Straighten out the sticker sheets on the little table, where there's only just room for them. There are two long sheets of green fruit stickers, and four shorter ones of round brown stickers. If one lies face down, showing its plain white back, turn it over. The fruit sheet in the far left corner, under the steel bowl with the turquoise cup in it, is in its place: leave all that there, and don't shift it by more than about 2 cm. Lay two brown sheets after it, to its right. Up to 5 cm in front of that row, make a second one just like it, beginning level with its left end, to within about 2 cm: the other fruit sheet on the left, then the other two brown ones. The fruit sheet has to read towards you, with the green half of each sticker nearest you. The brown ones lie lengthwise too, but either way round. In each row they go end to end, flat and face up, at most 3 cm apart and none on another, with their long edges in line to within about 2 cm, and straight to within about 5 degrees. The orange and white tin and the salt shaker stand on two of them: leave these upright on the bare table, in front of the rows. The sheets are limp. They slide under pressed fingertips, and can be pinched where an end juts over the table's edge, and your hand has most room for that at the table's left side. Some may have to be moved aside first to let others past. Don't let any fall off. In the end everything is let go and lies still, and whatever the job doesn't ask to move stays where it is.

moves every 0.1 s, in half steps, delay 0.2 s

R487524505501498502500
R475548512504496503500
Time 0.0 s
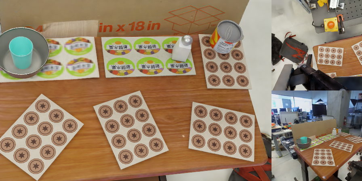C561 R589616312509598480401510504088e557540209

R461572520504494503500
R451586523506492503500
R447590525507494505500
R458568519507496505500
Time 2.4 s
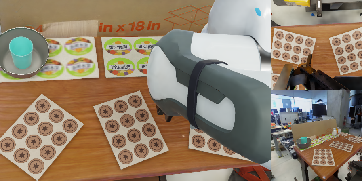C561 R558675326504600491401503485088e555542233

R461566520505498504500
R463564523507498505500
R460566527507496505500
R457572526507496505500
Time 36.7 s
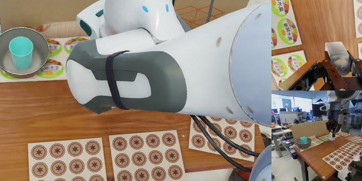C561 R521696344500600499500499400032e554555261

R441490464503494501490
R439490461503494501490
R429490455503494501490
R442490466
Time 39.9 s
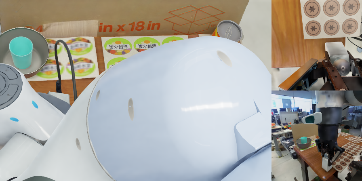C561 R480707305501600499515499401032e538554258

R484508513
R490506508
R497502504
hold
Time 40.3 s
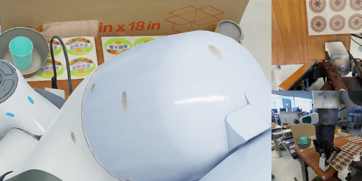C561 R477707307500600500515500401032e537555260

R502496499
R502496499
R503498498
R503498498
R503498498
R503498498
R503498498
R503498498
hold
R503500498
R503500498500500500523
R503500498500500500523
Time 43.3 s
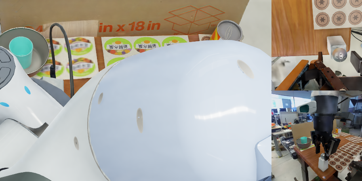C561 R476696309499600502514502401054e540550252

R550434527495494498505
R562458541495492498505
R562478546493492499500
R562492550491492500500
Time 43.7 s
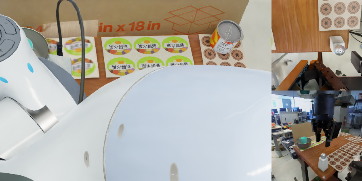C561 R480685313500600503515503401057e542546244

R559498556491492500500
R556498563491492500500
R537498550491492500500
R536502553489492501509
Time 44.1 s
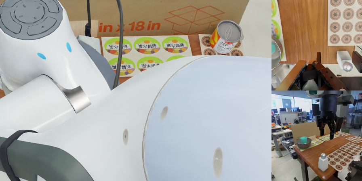C561 R491683321501600504517504402059e545546243

R538506559490490503509
R548508569490490503507
R537510557490490503500
R539512561489490501506
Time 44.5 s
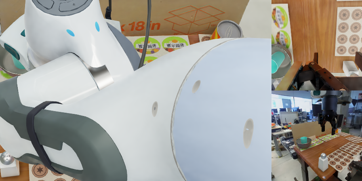C561 R499682329501600504519504402068e547546245

R541512564489490501506
R547510572491490500500
R539510561492492502500
R542512563492490502506
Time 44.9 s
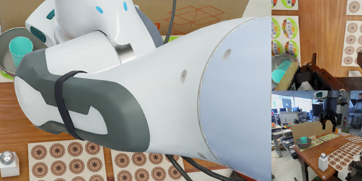C561 R507682338501600503522503402074e549548249

R543514565492490502506
R550512573491488500505
R540514560491490500500
R542516563490490503505
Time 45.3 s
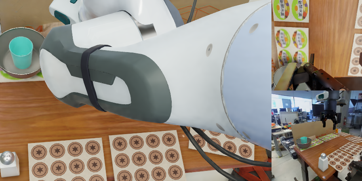C561 R515682346501600504524503403080e552550253

R544518567490490503505
R552518576490490503500
R540518563492492502500
R539534561492492502500
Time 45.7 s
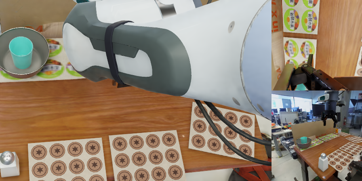C561 R523682355501600503526503404085e554552258

R540548560492490502500
R545556564490490503500
R547570568490490503500
R545578569491492505500
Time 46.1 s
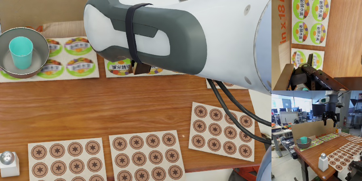C561 R530684363501600504529503404085e557556264

R540586567491492505500
R526572554493492504500
R526574554493492504500
R527576556496492505500
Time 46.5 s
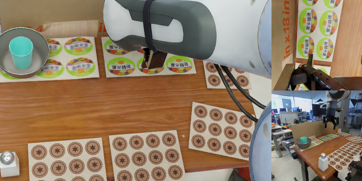C561 R539694372501600502531502405085e561564272

R534582561496492505500
R526568550496494505500
R524570551496494505500
R521568550496494505500
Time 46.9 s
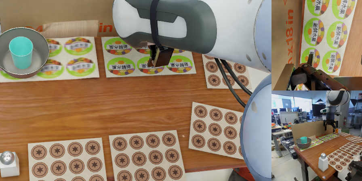C561 R543701377501600502532501405085e562571278

R516558541496494505500
R509556532496506505500
R503554521496516505500
R499550514496524505500
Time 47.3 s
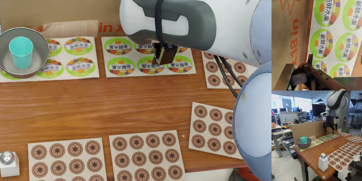C561 R546707382500600502533502406085e564577283

R495548512496526505500
R491548509496524505500
R489546509497520506500
R488544507497516506500
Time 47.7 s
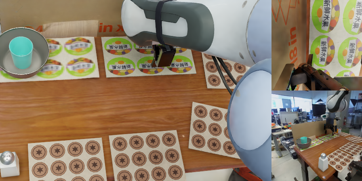C561 R548712383500600501524501403085e564581285

R490544506497512506500
R490542503496510505500
R489542501496508505500
R490538503497506506500
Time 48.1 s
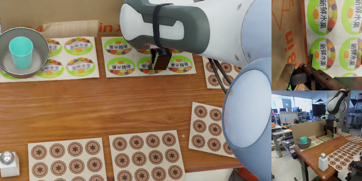C561 R547715383500600500517500401085e564583286

R490532506497504506500
R491526505497504506500
R490524508497504506500
R492524507497504506500
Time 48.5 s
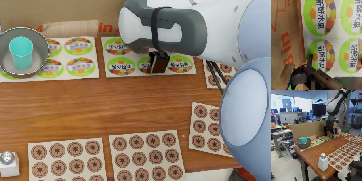C561 R547717382500600500516500401085e564584286

R491524505497502506500
R493524504
R494524501
R495524498
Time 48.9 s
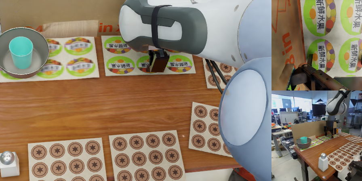C561 R547717383499600500514500401085e564584287

R496522497
R495522496
R495522496
R497522495
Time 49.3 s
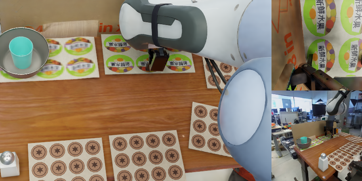C561 R547717384498600500513500401085e564585287

R497522495
R497522495
R497522495
R504520482494500497500
R510518469491504491500
R512516464492508493500
R512514459493510495500
R512516452492514498500
R515518446491516500500
R517520440490522499500
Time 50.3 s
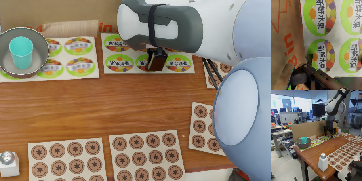C561 R547717384500600500510500401085e563584287

R519522432490526499500
R520520429490534499500
R520518425492538498500
R519518423491544496500
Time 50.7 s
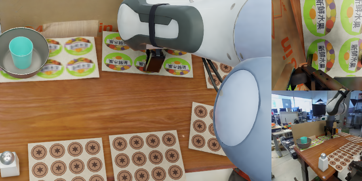C561 R546717383498600500500500400085e562584286

R517516420491548496500
R514516419489552497500
R513518417489554497500
R513518417489554497500
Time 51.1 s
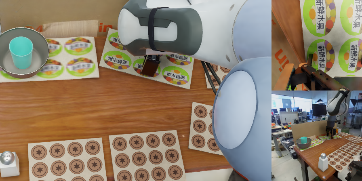C561 R547717380498600501479500402085e561581285

R511518418489554497500
R509520417489556497500
R504520417489556497500
R497518421490556499500
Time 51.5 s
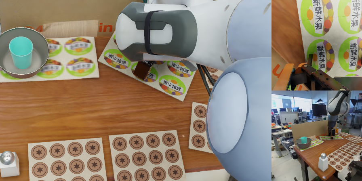C561 R547717377498600501453500411086e559579284

R491516427490554499500
R484516431490554499500
R480514436490554499500
R478518437490554499500
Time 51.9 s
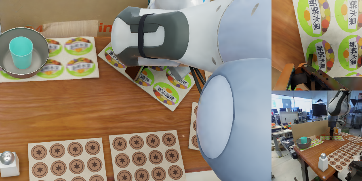C561 R546717374498600502431500428085e556577283

R479520438490554499500
R485520440489538501500
R492522440489540501500
R496522440489544501500
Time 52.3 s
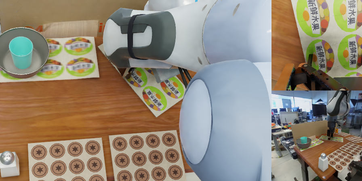C561 R543717373499600502413500450085e552576282

R501524440490550499500
R504524438490552499500
R507522439488554500500
R512520439488556500500
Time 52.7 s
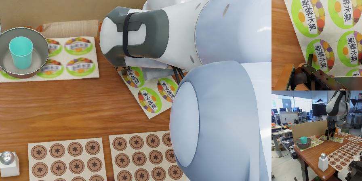C561 R543717373499600502405500467085e550576282

R510516440488548500500
R511512441488540500500
R508512441488526500500
R506512442488516500500
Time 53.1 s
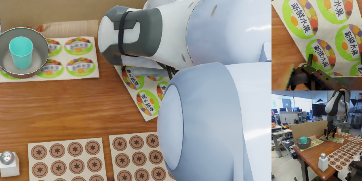C561 R543717373499600503400499491085e548576282

R506512442488510500500
R505512442488506500500
R505512442488504500500
R505512442488504500500
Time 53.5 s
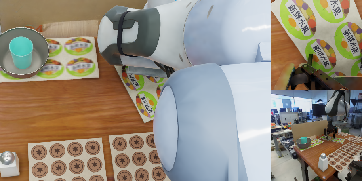C561 R543717373499600503400499499085e547576282

R505512442488504500500
R505512447489504501500
R503510452491502500500
R502510455491502500500
